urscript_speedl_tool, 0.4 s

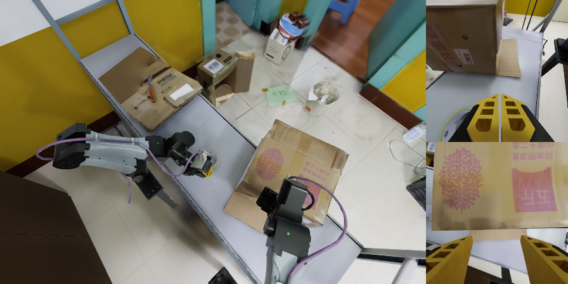R 210 676 117, 25 87 43, 85 1 -52, 70. L -14 785 243, 78 51 -36, -42 -1 -91, 0. Camera 914, 0 90 44, 100 0 0

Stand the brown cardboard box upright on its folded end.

speedl(in_tool([0.102, -0.002, 0.052, -0.02, -0.35, 0.01]), a=5) # right
rq_move(62) # right
speedl(in_tool([0.000, 0.000, 0.000, 0.00, 0.00, 0.00]), a=5) # left
rq_move(255) # left
